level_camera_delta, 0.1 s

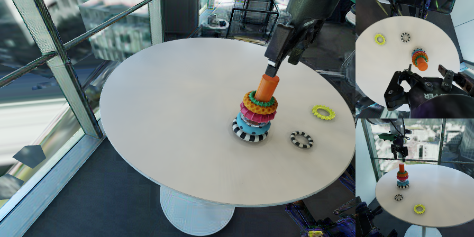R 236 227 376, -1 100 -3, -80 -2 -61, 88. Camera 449, 1 72 70, 100 -1 0

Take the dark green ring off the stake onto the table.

R493510509503501499500
